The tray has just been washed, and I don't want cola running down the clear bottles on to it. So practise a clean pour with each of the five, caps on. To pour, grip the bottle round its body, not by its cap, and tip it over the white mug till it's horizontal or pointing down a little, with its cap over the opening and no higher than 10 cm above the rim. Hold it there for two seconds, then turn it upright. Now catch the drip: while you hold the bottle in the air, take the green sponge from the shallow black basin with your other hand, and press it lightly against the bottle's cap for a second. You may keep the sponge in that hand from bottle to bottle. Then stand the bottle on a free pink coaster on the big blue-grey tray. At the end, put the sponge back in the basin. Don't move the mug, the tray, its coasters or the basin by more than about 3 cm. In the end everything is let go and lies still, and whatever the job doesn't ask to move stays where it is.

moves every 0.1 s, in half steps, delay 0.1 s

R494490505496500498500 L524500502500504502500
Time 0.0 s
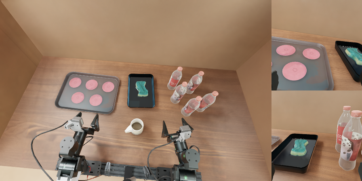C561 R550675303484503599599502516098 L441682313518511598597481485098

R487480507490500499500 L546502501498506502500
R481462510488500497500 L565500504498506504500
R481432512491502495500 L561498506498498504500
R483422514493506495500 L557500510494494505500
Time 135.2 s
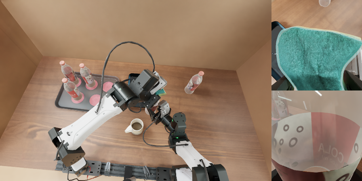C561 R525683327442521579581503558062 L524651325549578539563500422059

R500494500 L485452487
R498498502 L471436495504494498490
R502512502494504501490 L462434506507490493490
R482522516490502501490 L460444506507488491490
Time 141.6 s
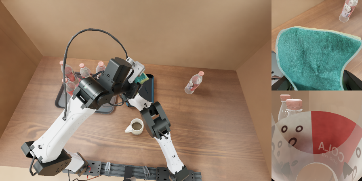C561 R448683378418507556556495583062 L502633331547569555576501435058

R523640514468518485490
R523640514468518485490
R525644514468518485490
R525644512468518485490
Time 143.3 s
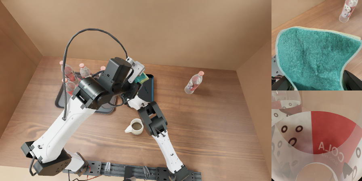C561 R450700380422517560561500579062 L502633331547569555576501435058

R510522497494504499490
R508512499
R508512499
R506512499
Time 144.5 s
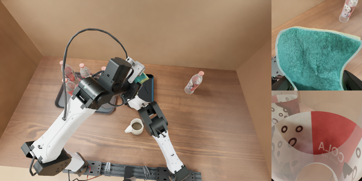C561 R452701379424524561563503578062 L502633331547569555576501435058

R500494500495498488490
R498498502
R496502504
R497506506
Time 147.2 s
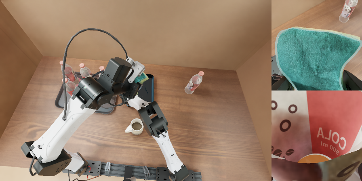C561 R452707378426532559563502578097 L502633331547569555576501435058

R554456458
R566442455506502503500
R557440468506500503500
R561444470507502505500
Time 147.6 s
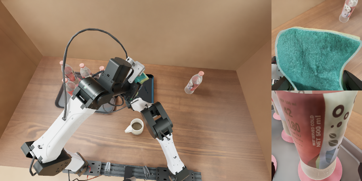C561 R461706372427533560564502576097 L502633331547569555576501435058

R567454465507504505500
R568464461504506504500
R573466470504510504500
R578464476504512504500
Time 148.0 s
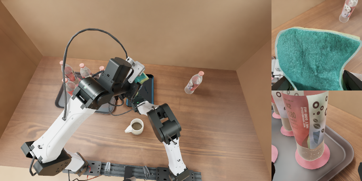C561 R472703366430531564568502574097 L502633331547569555576501435058

R586468479504516504500
R567470485504514504500
R569472489505516506500
R575474488505520506500
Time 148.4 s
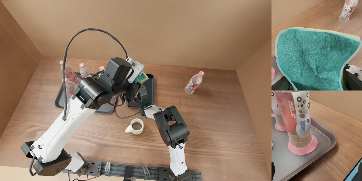C561 R484701364434530569572501569097 L502633331547569555576501435058

R589478487505524506500
R572476493503520506500
R572478493503520506500
R577478490503522506500
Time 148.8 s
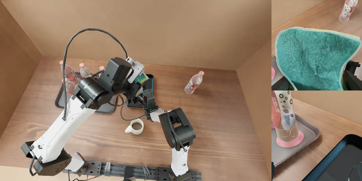C561 R496701363441528576579500561097 L502633331547569555576501435058

R591478487503524506500
R571478491503520506500
R569478491505520508500
R575482488505522508500
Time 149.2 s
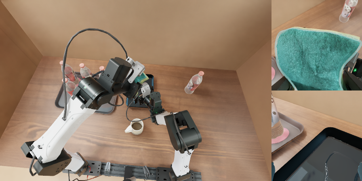C561 R508699362450526582585499552097 L502633331547569555576501435058

R589486485503524506500
R573484489503520506500
R571480489505520506500
R575480486505520506500
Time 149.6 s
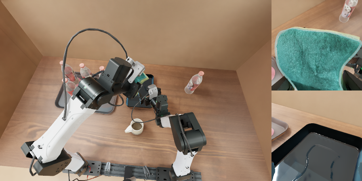C561 R520699361459524588590500543097 L502633331547569555576501435058

R589484485505524506500
R571484487505520506500
R569486487503520506500
R575486484505520506500
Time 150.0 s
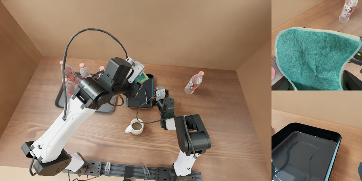C561 R532699359468523592595499533097 L502633331547569555576501435058

R587482483507524505500
R569484487505520506500
R567486485503518506500
R573484485505520506500
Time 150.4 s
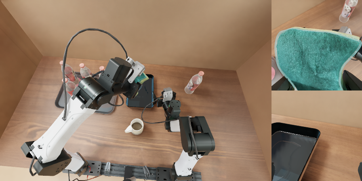C561 R544699358479521595598500522097 L502633331547569555576501435058

R589484483507524505500
R567486485505518506500
R565488483504518504500
R571488483504518504500
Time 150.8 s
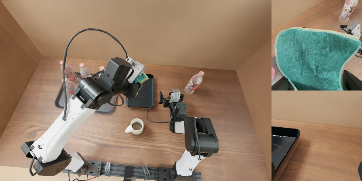C561 R557698357489519597599500511097 L502633331547569555576501435057

R587488481506522503500
R567488483506518503500
R563494484504518504500
R569500483503518506500
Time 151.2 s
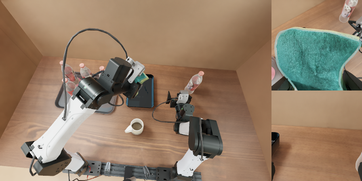C561 R569696356500516599600499500097 L502633331547569555576501435057

R583502482503522506500
R565508483501518506500
R563514488501518506500
R566518493498518504500
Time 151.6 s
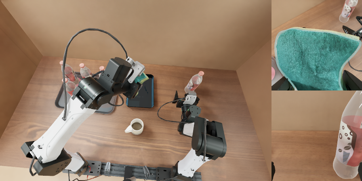C561 R581694354510512599599499490097 L502633331547569555576501435057

R570520495499518506500
R562512502500516504500
R541504506502510504500
R531504513504508504500
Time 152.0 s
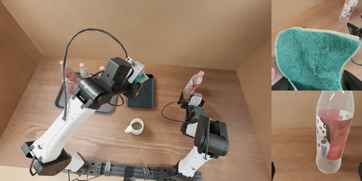C561 R591697353518514597598500481097 L502633331547569555576501435057

R528506517504506504500
R530508519502506504500
R528506515502506504500
R520504516502506504500
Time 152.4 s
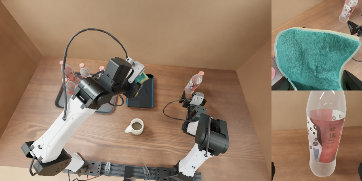C561 R594698355520513597598499479097 L502633331547569555576501435057

R516508517
R512510519
R510512519
R510512515
